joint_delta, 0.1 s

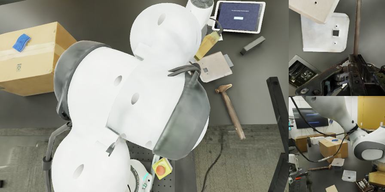R joints -39 35 15 -110 0 144 -75, 579 -240 216, 6 14 -99, -74 67 5, 10. Camera 147 -203 954, 28 20 -94, 3 -98 -20

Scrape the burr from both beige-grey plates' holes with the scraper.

R606443407441426511726490
